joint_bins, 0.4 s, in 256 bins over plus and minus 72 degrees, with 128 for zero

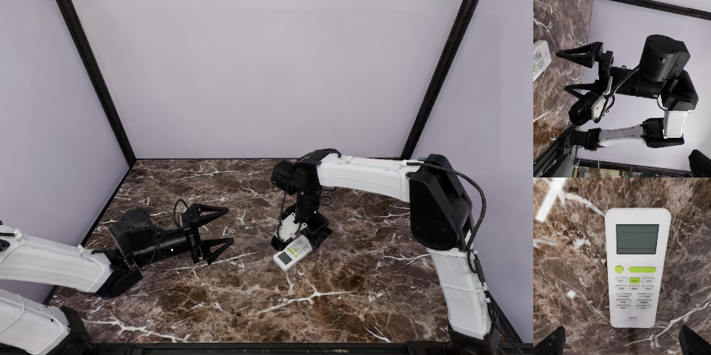R joints 51 124 103 -71 1 -82, 280 -97 76, -1 -1 -100, 77 64 -2, 84. L joints -43 79 17 61 24 -100, 219 99 197, 38 -92 -1, 18 7 98, 88. Camera -173 2 678, 76 1 -65, 0 -100 0

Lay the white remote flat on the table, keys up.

128 128 128 128 128 128 229 128 128 128 128 128 128 237
